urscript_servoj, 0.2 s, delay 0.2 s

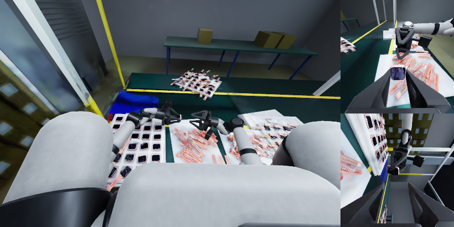R joints 2 18 7 -93 -92 -84 19, 472 -81 148, 22 98 -1, -1 1 100, 57. L joints 0 31 -16 -110 12 9 -69, 480 -4 138, 2 -96 -27, -100 -2 2, 36. Torso joints 558. Base. Camera 60 56 599, 70 -2 -71, 1 -100 4
servoj([0.0294, 0.3081, 0.1285, -1.6279, -1.6133, -1.4697, 0.3343]) # right
rq_move(94) # right
servoj([-0.0027, 0.5439, -0.2746, -1.9232, 0.2019, 0.1556, -1.2117]) # left
rq_move(154) # left
set_torso([0.558])
set_base([0.000, 0.000, 0.0000])

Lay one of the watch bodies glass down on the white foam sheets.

servoj([0.0295, 0.3365, 0.0966, -1.6279, -1.5785, -1.4380, 0.3247]) # right
rq_move(91) # right
servoj([0.0268, 0.4938, -0.2606, -1.8635, 0.2381, 0.0578, -1.2479]) # left
rq_move(183) # left
